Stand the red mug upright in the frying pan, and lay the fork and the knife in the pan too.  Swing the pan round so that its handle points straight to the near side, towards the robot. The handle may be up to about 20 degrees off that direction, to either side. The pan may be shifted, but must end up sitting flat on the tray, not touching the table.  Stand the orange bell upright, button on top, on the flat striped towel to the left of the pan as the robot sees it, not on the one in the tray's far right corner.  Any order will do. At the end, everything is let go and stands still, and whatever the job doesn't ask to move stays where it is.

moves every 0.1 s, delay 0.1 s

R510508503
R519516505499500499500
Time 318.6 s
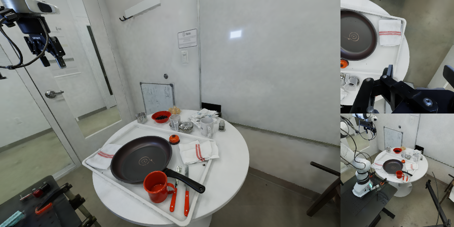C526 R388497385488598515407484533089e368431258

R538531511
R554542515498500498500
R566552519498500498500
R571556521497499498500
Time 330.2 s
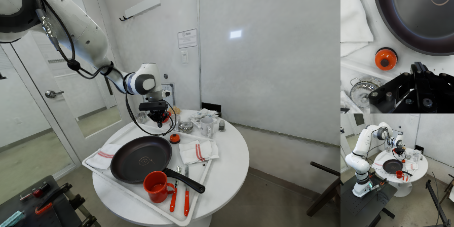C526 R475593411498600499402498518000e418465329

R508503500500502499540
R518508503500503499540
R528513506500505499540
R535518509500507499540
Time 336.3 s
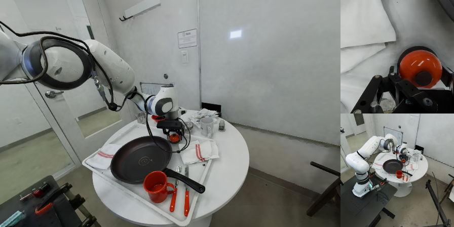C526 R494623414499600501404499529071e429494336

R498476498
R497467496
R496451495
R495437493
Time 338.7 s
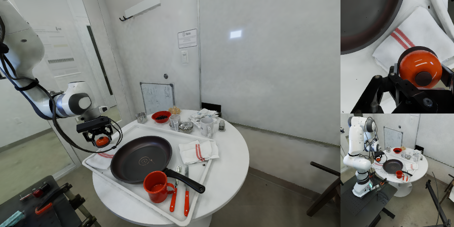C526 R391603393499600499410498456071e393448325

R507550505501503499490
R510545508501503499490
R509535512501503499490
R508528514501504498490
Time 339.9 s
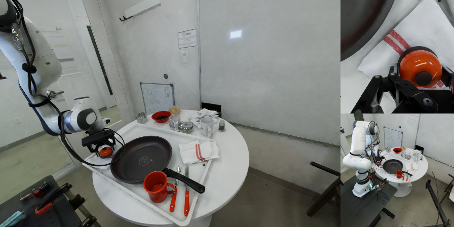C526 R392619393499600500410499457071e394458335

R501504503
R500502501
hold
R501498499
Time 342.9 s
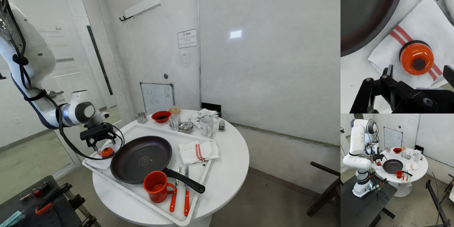C526 R394605396500600501410501457089e392450326

R535442456500494499489
R548463441500495499489
R555483432499495500482
R557495430500495501492
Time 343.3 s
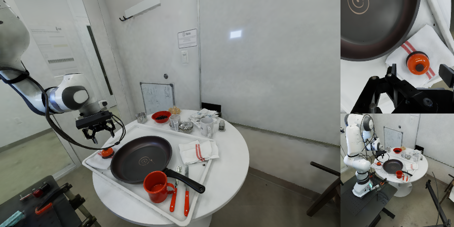C526 R407591382502600500412502452076e393439310

R558499435501495501485
R559499439503495500492
R560499441503495499486
R560498443504494499492
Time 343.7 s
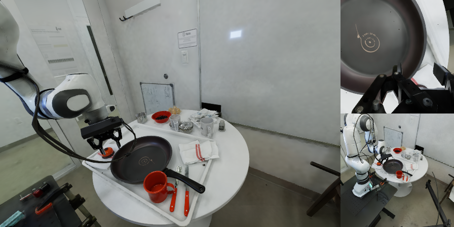C526 R426591361502600499415501448059e396435300

R561497444504494499486
R562497444504494498492
R564498444505495497488
R565500444505496495495
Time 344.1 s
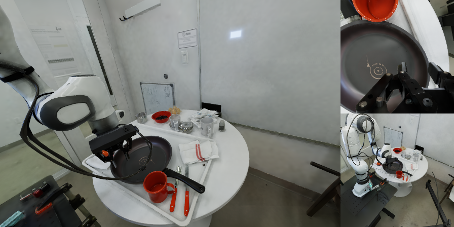C526 R444591341502600500417502444044e399434294

R562506447507497493494
R560511451508498490500
R542515468510499488500
R525517485510499486500
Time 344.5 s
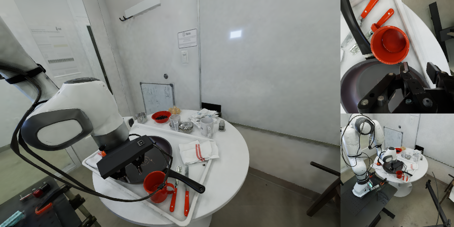C526 R462592324510599507419513443038e405435289

R511515499508499490500
R504511506505499494500
R505506508503500497500
R507503507502500497500
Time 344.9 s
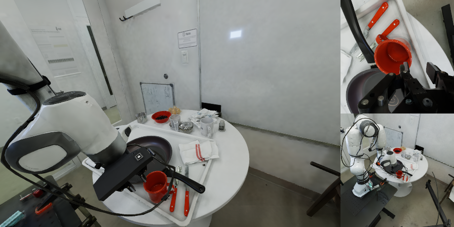C526 R462595323517598513420521443038e411437288

R508502506
R507502505
R505503504
R504503504
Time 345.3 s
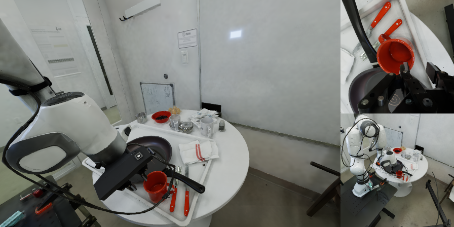C526 R463595323519597514421524444038e412437289

R504503503
R504502503
R503501503
R502500502
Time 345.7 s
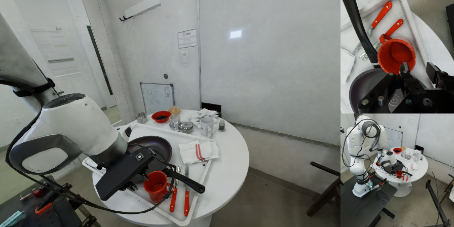C526 R464595324519597514421524444038e413438289

hold
hold
hold
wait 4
R499499498
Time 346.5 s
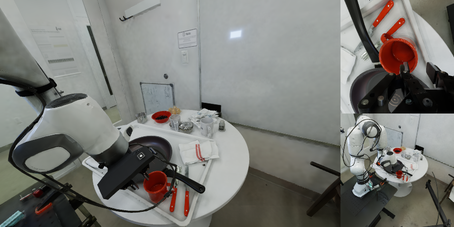C526 R465595324519597514421524444038e414438290

R500499498
R499499498
R499499498
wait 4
R498508500
R498517500499500501500
R499525502
R502532504
R507536506
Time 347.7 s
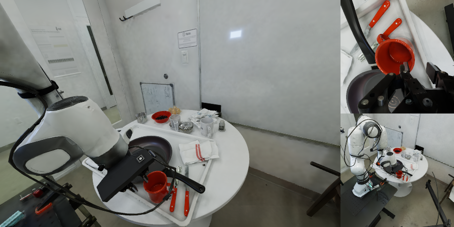C526 R463599324518597513421522444038e416440292

R511538507
R511530506
R510522505
R508514504
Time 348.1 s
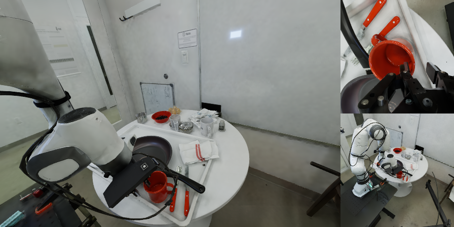C526 R464606325517598513420522444038e423445295

R507508504
R506505503
R505505503
R504505502
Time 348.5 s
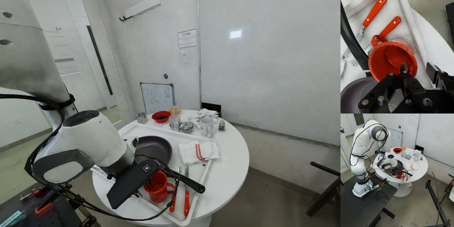C526 R465607325518597513420522444038e425447296

R502505502
R501503501
hold
hold
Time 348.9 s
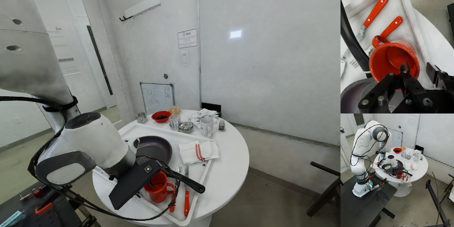C526 R466609326518597513421523444038e427448296

hold
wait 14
R498500499
R498500499
R498500499500500500463
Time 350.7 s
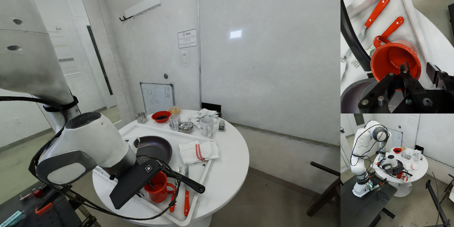C526 R466608326519597514421523444038e427448296

R498500500500500500463
R499500500500500500465
R500499500500500500475
R500499500500500500486
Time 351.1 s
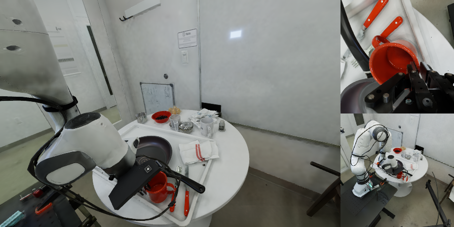C526 R466608326519597513421523444008e426448296

R500500500500500500493
R500489500499500501493
R500479499498500503493
R500467498496500505493
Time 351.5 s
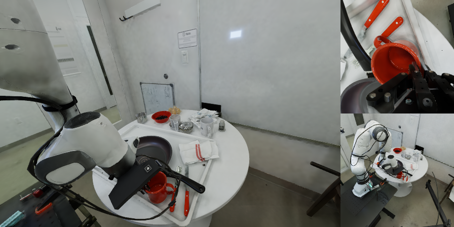C526 R466607326518597513421522443008e424446296

R501457497495500507493
R502451496494500507493
R501448496494500507493
R501448497495500507493
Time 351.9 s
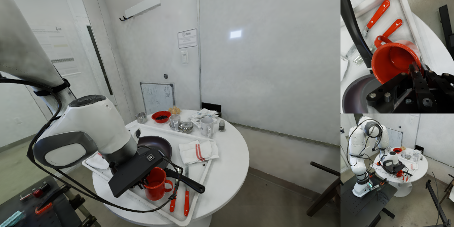C526 R466596324511599508420514442007e411438292

R500449498495500507493
R499447501495503507493
R499444504495506506493
R489456521497518503493
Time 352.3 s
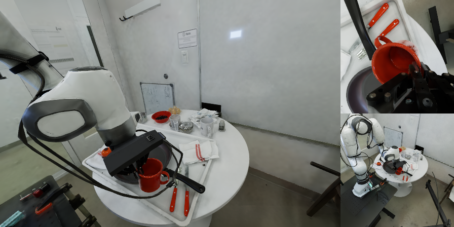C526 R464582325504600503418505442007e397432286

R480469535498528501493
R469485547499536500493
R463497553498540500493
R462503554498542499493
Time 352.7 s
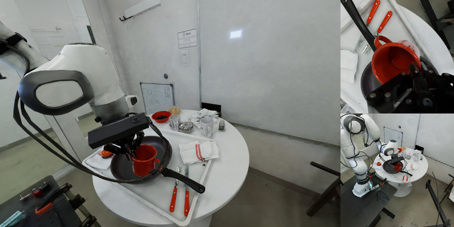C526 R456574338504600503405505470007e389430283

R463506554498543499493
R466507554498543499493
R468508557498543499493
R470511560498543499493
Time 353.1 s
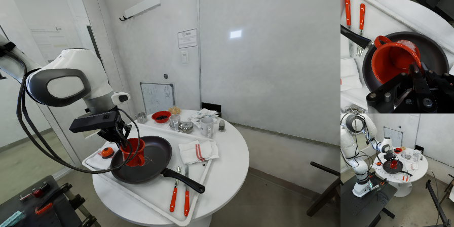C526 R444575351506600501400506508007e387430286

R469513563497544499493
R474520558497542500493
R478527552496541500493
R488543538494528496493
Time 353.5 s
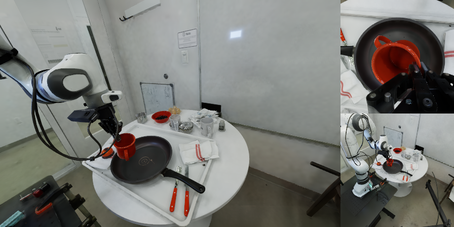C526 R431577369507600498415507552007e391433295

R496557528490517492493
R502566517489509490493
R507569512489505490493
R510561509492503493493
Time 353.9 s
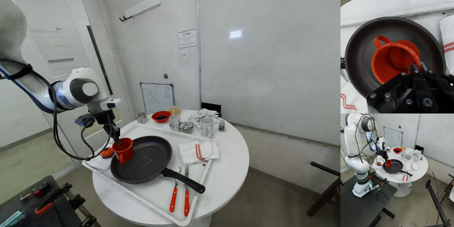C526 R427592373514598489423518562007e398439307

R512551509495502495493
R513539509498502497493
R513530509
R512521508
